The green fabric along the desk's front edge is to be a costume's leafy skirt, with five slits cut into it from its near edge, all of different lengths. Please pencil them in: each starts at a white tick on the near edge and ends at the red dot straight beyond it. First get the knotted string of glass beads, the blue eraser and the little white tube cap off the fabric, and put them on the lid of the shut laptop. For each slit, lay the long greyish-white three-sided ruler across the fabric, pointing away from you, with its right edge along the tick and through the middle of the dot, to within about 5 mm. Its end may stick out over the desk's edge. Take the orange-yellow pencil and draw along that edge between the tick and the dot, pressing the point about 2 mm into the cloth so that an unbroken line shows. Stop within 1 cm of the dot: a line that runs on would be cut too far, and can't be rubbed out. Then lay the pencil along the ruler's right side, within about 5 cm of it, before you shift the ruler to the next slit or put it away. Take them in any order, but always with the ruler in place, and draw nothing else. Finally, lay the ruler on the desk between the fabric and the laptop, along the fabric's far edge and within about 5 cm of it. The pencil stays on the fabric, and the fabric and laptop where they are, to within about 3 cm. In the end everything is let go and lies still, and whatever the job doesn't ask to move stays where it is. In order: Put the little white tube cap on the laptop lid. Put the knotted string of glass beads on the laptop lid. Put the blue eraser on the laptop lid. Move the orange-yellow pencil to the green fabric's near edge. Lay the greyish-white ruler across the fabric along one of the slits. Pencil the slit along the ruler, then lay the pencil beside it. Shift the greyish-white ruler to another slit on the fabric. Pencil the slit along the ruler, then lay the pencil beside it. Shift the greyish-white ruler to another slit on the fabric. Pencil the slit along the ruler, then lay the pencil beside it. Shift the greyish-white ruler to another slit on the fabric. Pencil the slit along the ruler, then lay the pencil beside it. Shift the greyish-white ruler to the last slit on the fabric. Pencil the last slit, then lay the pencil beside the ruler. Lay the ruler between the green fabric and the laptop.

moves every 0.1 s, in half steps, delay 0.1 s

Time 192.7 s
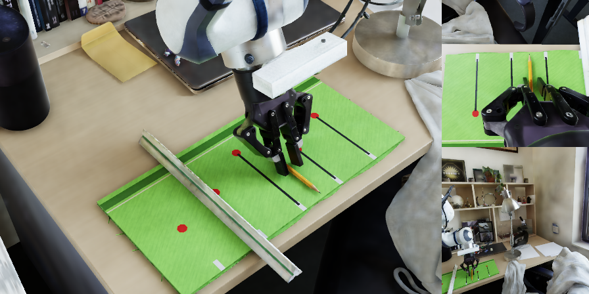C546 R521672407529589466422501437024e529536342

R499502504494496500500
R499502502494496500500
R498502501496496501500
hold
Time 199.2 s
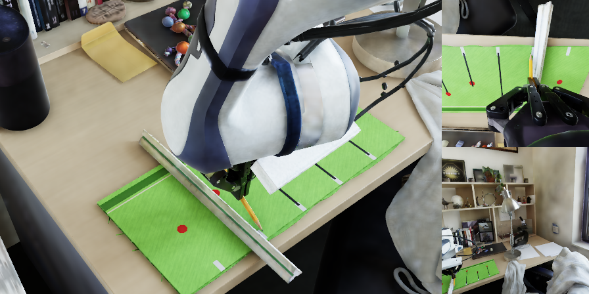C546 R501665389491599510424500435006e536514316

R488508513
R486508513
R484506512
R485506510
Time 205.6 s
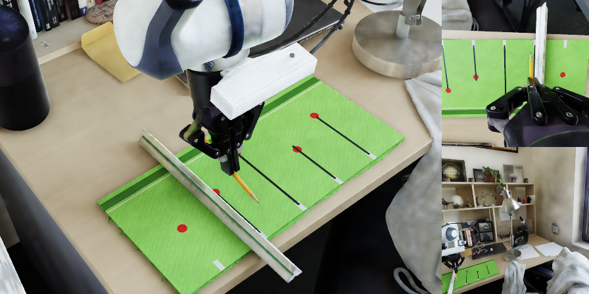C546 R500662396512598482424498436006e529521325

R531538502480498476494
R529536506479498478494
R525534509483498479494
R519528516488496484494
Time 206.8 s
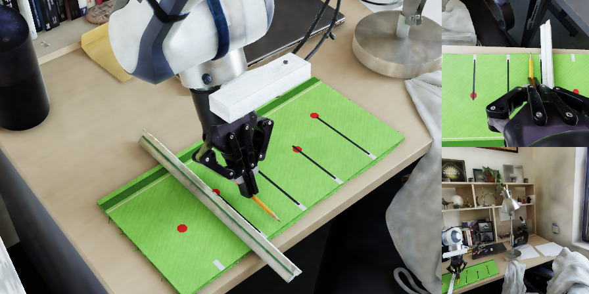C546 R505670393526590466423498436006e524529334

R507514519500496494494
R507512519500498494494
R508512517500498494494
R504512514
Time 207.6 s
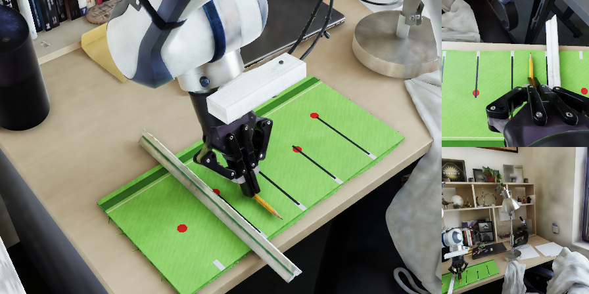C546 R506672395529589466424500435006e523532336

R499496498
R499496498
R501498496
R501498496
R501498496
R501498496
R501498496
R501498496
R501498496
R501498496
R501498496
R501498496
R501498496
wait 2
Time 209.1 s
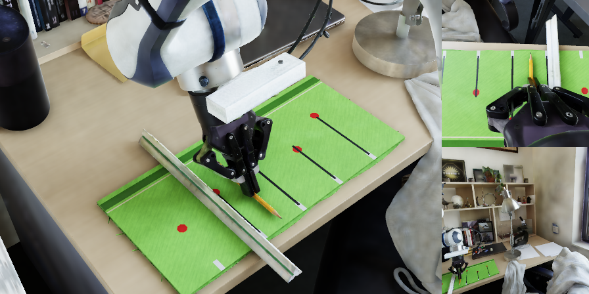C546 R506672395529589466424500435006e523533336

hold
hold
hold
hold
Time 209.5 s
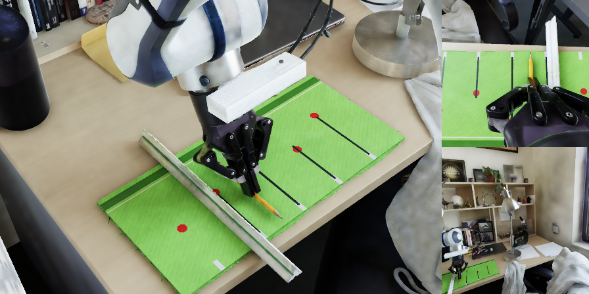C546 R506672395529589466424500435006e523532336

hold
R498502501500500500514
R498502501500500500514
R498502501500500500513
hold
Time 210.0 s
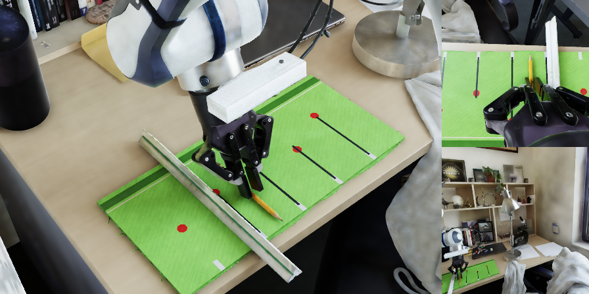C546 R506672395529589466424500435018e523532336

R496476501509500507500
R493448502515500513500
R478442496525500522500
R464442488529500529500
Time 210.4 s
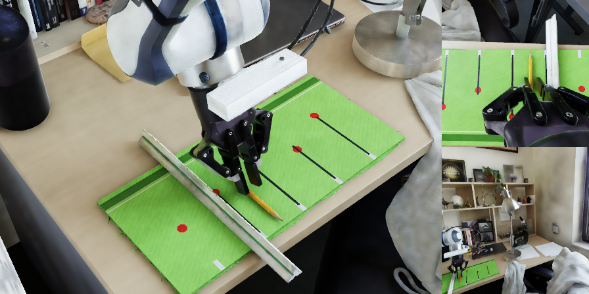C546 R505669396527592470424501435020e524529334

R451460476533500532507
R446476470533502532507
R462488473522502525505
R470502475521502522500
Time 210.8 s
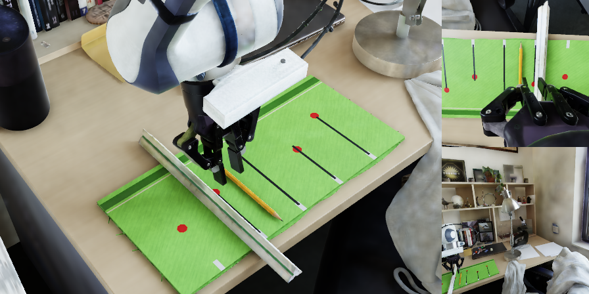C546 R497664395514598486425501434027e528521325

R475510485519502522500
R476516489519502520500
R484510491512502516500
R493510496507502510500
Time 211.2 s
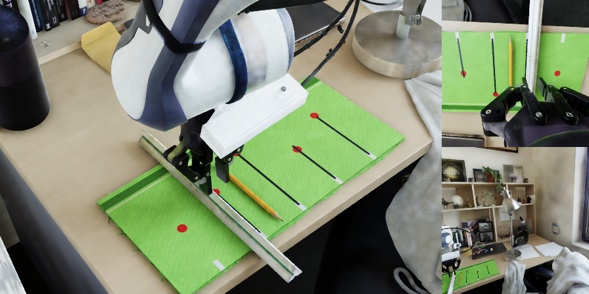C546 R493666393504600497425501434027e529518322

R498508501504502507500
R501510504503502505500
R499514504
R499518504503502505500
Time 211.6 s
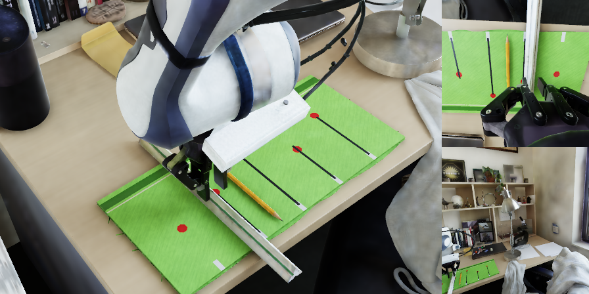C546 R492667392502600499425501434027e529518322

R498522506
R498520508
R500516508
R499512510
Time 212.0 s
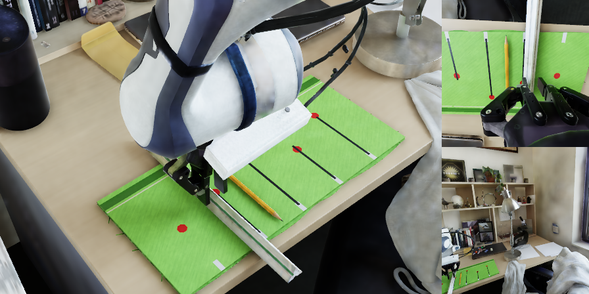C546 R492669391501600501425501434027e529519322

R499510510
R499508510
R499508510
R499508510
R498506508
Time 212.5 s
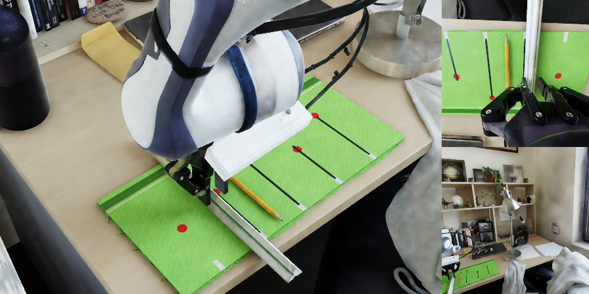C546 R492670392501600501424501435027e529519323

R496504507
R494502507
R495500505
R497500503
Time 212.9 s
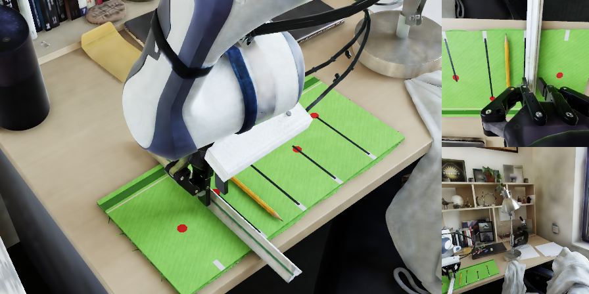C546 R492670392500600501423500436027e528520323

hold
hold
hold
hold
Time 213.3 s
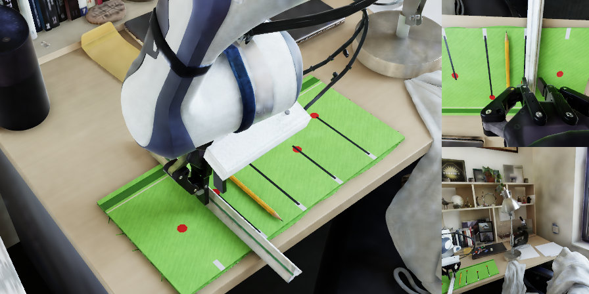C546 R492671393500600501424500435027e528520324

hold
hold
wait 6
R501498498498500499473
R501498498498500499473
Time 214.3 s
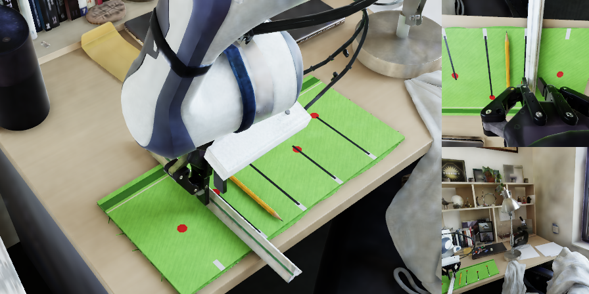C546 R492671393500600501424500435025e528520324

R500498500500500500476
R499498502500500500487
hold
R500496500
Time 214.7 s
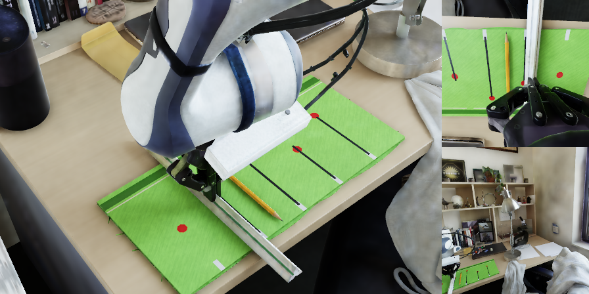C546 R492671392500600500424500435004e528520323

R490472491
R480450482
R462452465
R451462453
R451480445
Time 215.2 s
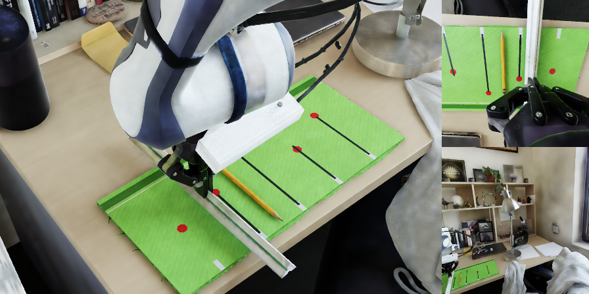C546 R488666391499600500425499434004e528518321

R456494442
R473498455
R482504466502506499496
R490508475502506499496
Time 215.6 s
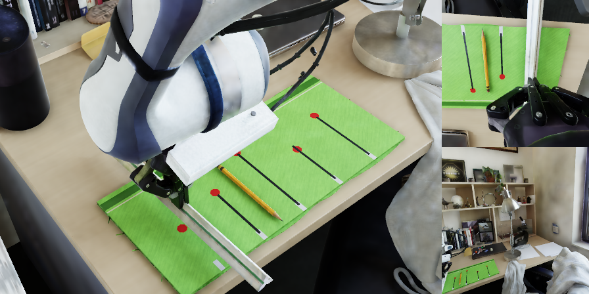C546 R481666385499600499426499433004e527517319

R492512477504506499496
R491514479504504499496
R488516482504504499496
R488518484504504499496
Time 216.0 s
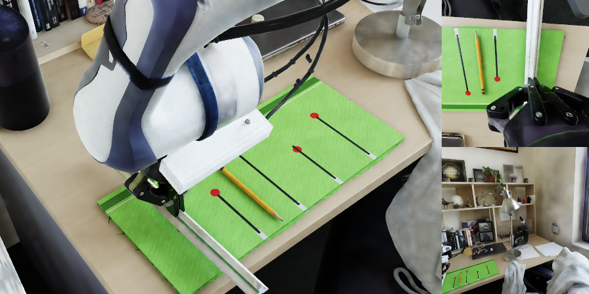C546 R479667382500600498425499433004e526518319

R487520486506504502496
R489520489506504502496
R493516490506504500496
R496512493504506499496
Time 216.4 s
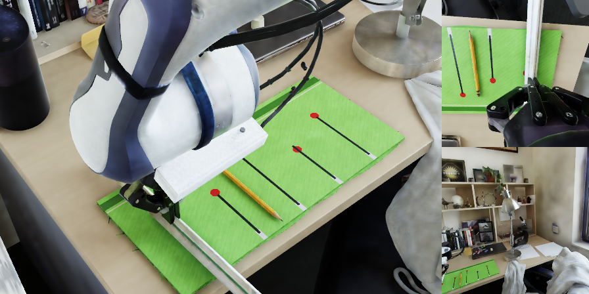C546 R478668381500600498426498433004e525518319

R497508495506504500496
R499506498506504500496
R499506498506504500496
R499506496506504500496
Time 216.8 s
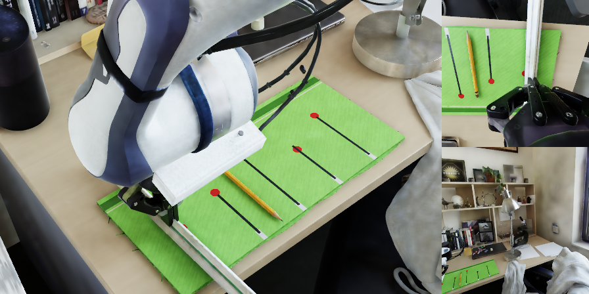C546 R478669381499600498425498434004e525518319

R501506496
R502504499
R504502501
R503500503
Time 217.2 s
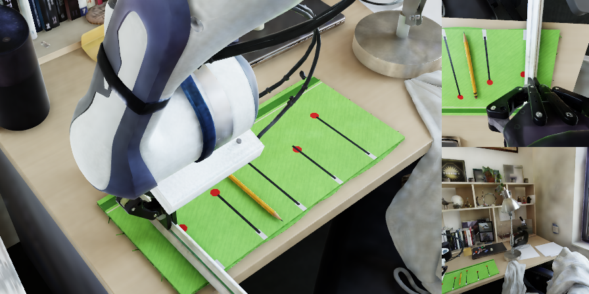C546 R477670380499600500424500435004e524518319

hold
hold
hold
hold
R498500499498500499520
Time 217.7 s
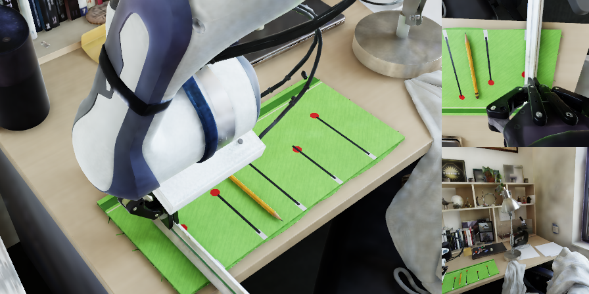C546 R478670380500600501424500435004e524518319

R500500500498500499520
R500500500498500499518
R500500500498500499508
R509474505488500490500
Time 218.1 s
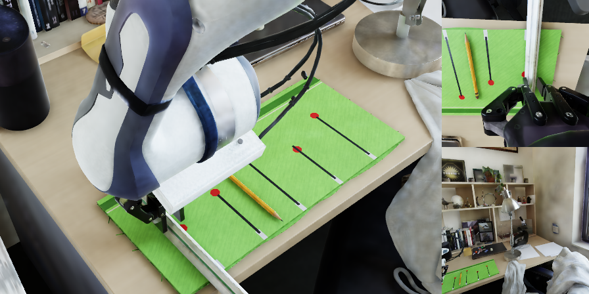C546 R478670380500600501424500435024e524518319

R518450509478500481500
R540448528473500478500
R560456546475498478500
R575472552474498480500
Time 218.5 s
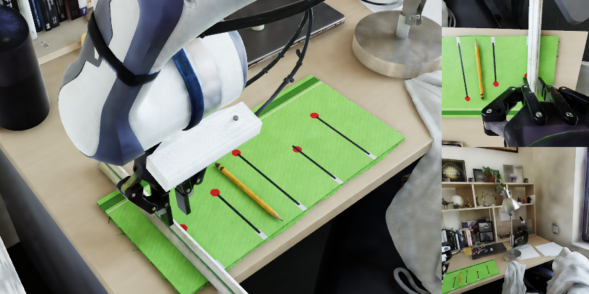C546 R482664382510599490423501436024e525518319

R584488555474496482500
R584502557474496482500
R578508555474494482500
R553512542478494488500
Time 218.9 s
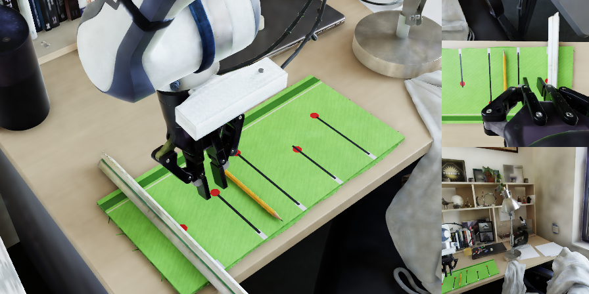C546 R494662388519596480423502436024e526520322

R540522536480494488500
R533530532480494488500
R531532529480494488500
R529532529482496491500
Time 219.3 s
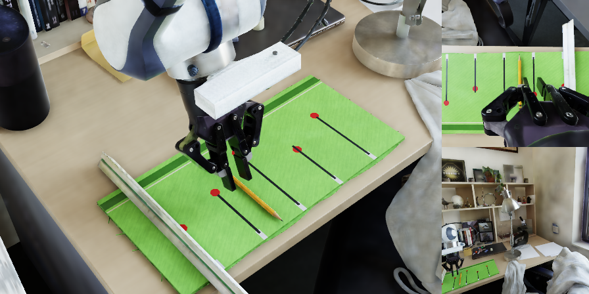C546 R502664392526593472423502436024e525525329

R522526525485496494500
R514526518488496497500
R505524512490496499500
R502522509492496500500
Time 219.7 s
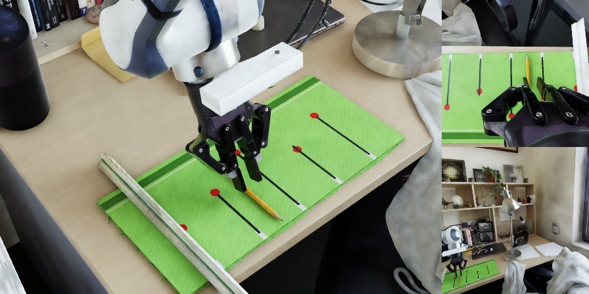C546 R505668395530590468423502436024e523530334

R500522506491496502500
R501522504493496502500
R501522504493496502500
R501518504493496502500
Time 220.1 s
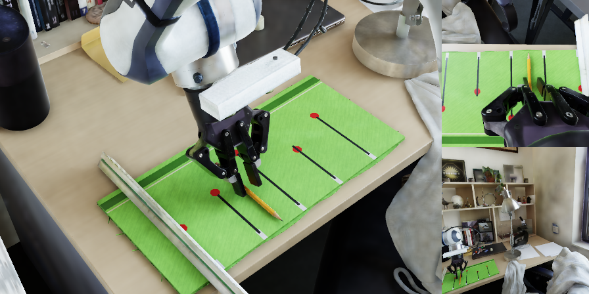C546 R505671395531589466423502436024e522532336

R500512506495496503500
R500508506495496503500
R500504506495496503500
R501504504495496503500
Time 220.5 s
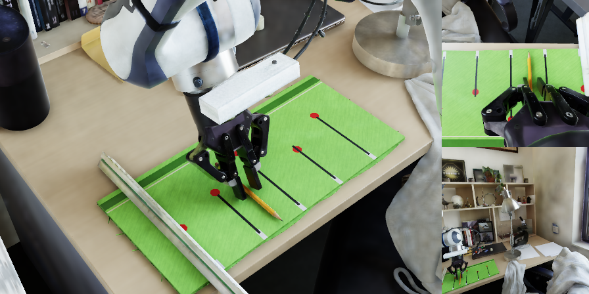C546 R505672395531589466423502436024e522533337

R501502504495496503500
R501502502495496503500
hold
hold
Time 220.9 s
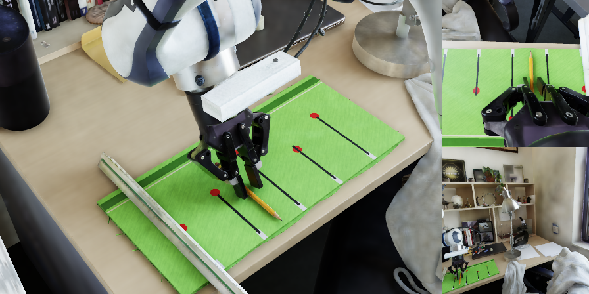C546 R506673396531588465424501435024e522534337

R497500497
R495500496
R497500497
hold
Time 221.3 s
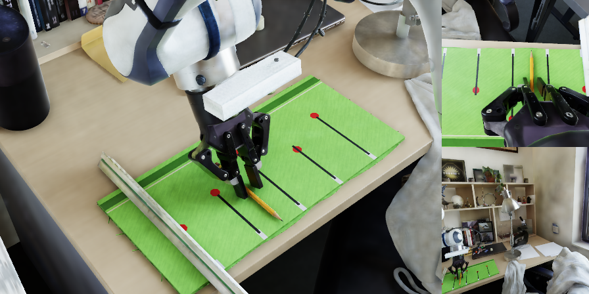C546 R506673396531588465425500434024e522534338

hold
hold
hold
R498500499500500500476
R498500499500500500476
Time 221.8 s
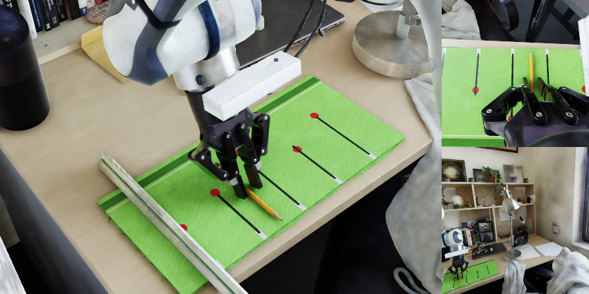C546 R505673396530588464425500434022e522534338

R498500499500500500480
R500500500500500500490
R500500500500502500494
R500498500500502500494
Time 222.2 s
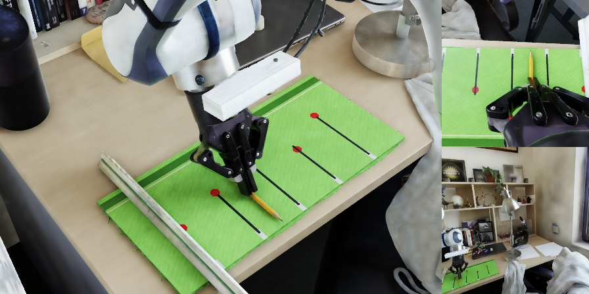C546 R505673396530588465425499434006e523534337

R499470498509502507494
R497440495515502513494
R485430473527502522494
R476430446534500528494
R468442414538500534494
R467454395540500534494
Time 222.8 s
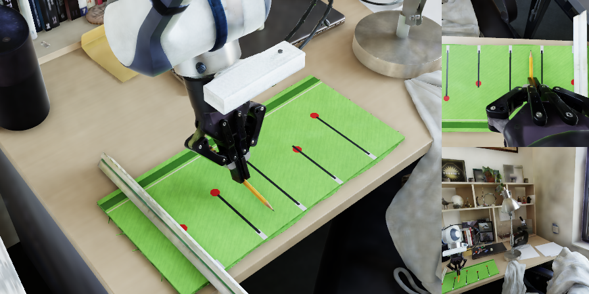C546 R501666396522594475424500434006e526526330

R467462387540502534494
R471466388540504534494
R487472413530504525494
R488474424527504522494
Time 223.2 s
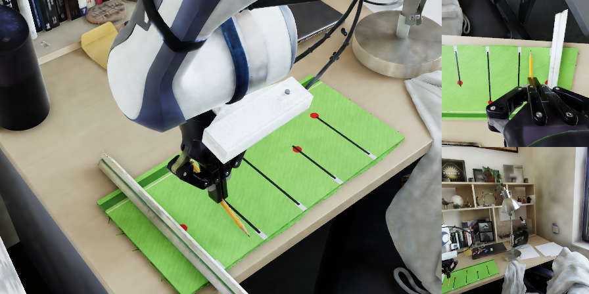C546 R494663384505600493425499433006e531515317

R486478438526504520494
R482480445524504519494
R484492462519504514494
R487498478512502508494
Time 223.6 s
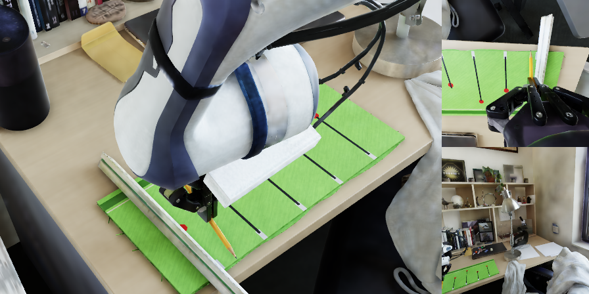C546 R490662376496600503425499434006e533511309

R488504490509504505494
R489502495507504504494
R488504499505504504494
R487506503505504504494
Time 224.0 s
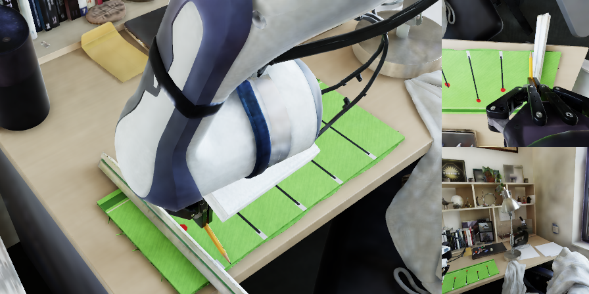C546 R489662375494600506425499434006e533511308

R487506503
R484506506
R483506510
R483506510
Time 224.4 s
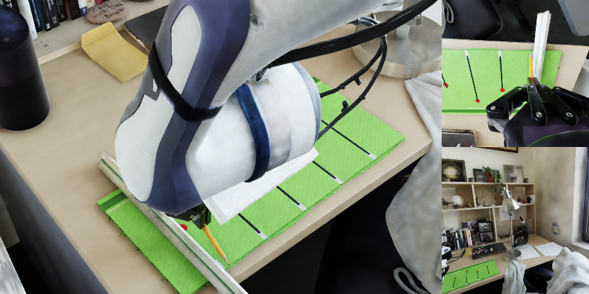C546 R489663375493600506425499434006e532511309

R485504510
R488504507
R488502505
R490500506
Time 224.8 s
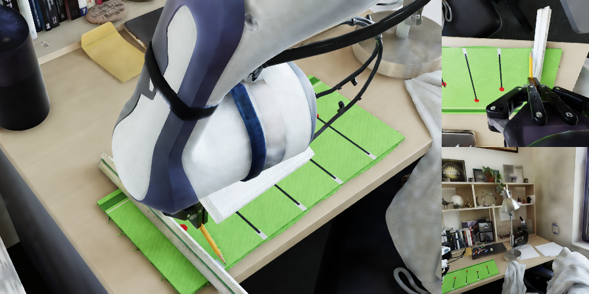C546 R488664376493600506425499434006e531512310

R490500506
R491500504
R493500502
hold
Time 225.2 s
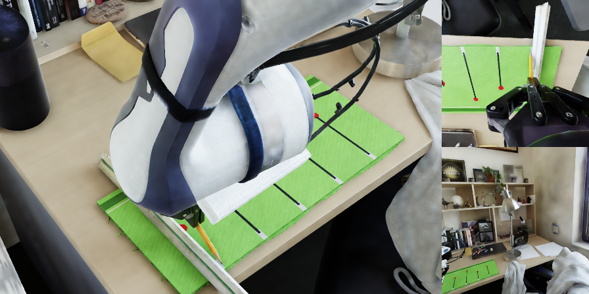C546 R486664376492599507424499435006e531512311

hold
R504500501
R504500499
hold
